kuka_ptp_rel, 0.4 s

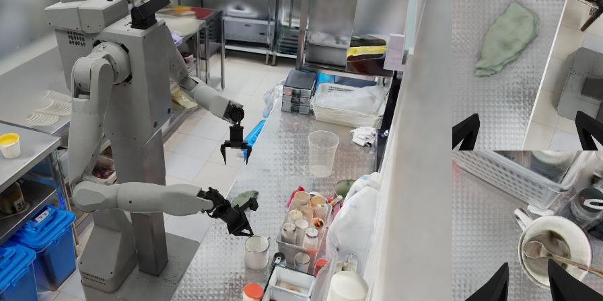R joints -6 -34 12 95 -12 -50 29, 616 -274 128, 56 33 -76, 52 -85 1, 36. L joints 4 35 -29 -116 -27 54 69, 428 97 137, 14 -40 -91, -95 -32 -1, 90. Torso joints -135. Camera 974 -1422 1302, -30 77 -56, 93 36 0

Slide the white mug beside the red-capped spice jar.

R: PTP_REL {A1 -2.36, A2 2.57, A3 2.72, A4 -4.63, A5 0.91, A6 2.11, A7 -1.20}
R: GRIP(35.4)
L: PTP_REL {A1 0.15, A2 0.12, A3 -0.21, A4 -0.02, A5 -0.22, A6 0.42, A7 0.10}
L: GRIP(90.0)
